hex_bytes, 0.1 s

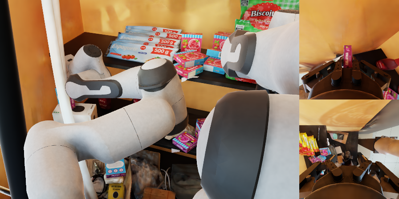R 308 493 590, 0 100 0, -35 0 -94, 85. L -384 658 1056, -53 77 35, 55 0 84, 24. Camera 1264, 0 55 84, 100 0 0

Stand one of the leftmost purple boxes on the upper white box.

800800800800800800003800800800800800800AEB
